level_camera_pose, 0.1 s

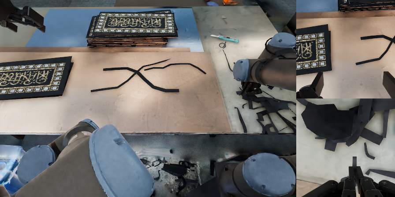R 475 688 506, 0 100 0, 23 0 -97, 6. L -388 324 500, 2 87 50, 100 0 -3, 88. Camera 762, -1 82 57, 100 1 0
R619672377500600500523500403006 L403581375502587550600500497088

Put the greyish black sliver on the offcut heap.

R619672376500600500523500403000
